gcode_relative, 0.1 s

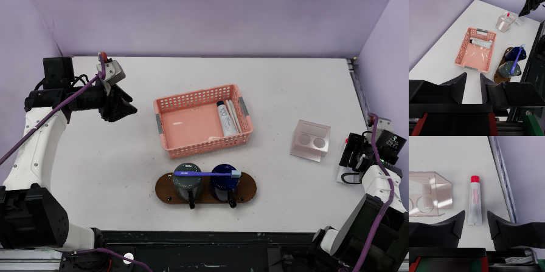R 276 -452 76, 67 -22 -71, -31 -95 0, 59. L 351 203 265, 43 -80 -41, -88 -47 0, 33. Camera -167 0 952, 52 1 -86, 0 -100 -1

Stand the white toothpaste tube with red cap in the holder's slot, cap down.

T1 G91 G1 X0.2 Y0.2 Z-1.8 A0.2 B-0.1 C0.0 S59.9
T2 G91 G1 X0.0 Y0.0 Z0.0 A0.0 B0.0 C0.0 S33.7
